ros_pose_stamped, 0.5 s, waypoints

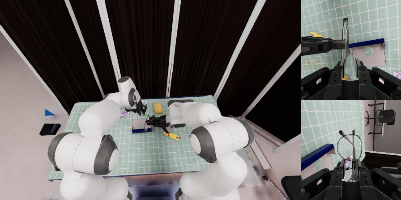R 458 25 187, 16 89 -44, 8 43 90, 21. L 495 72 258, -5 -26 -97, 13 96 -26, 20. Camera -116 9 1125, 65 0 -76, -2 -100 -2
right_pose: {position: {x: 0.4579, y: 0.0245, z: 0.1867}, orientation: {x: 0.076, y: 0.845, z: 0.528, w: 0.045}}
right_gripper: {position: 0.0211}
left_pose: {position: {x: 0.4949, y: 0.0721, z: 0.2581}, orientation: {x: -0.068, y: -0.989, z: 0.131, w: 0.015}}
left_gripper: {position: 0.0199}

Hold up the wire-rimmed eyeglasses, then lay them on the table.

right_pose: {position: {x: 0.4570, y: 0.0249, z: 0.1862}, orientation: {x: 0.074, y: 0.845, z: 0.528, w: 0.042}}
right_gripper: {position: 0.0000}
left_pose: {position: {x: 0.4961, y: 0.0488, z: 0.2514}, orientation: {x: -0.068, y: -0.989, z: 0.131, w: 0.014}}
left_gripper: {position: 0.0200}
